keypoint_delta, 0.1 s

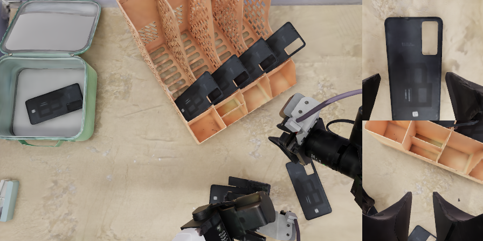R 194 540 44, -60 66 45, 60 -1 80, 28. L 149 688 -136, 58 81 -5, -11 1 -99, 88. Camera 713, -2 99 13, 100 2 0

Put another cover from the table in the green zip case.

R500500500503500504497500496 L502510501500500495499501504
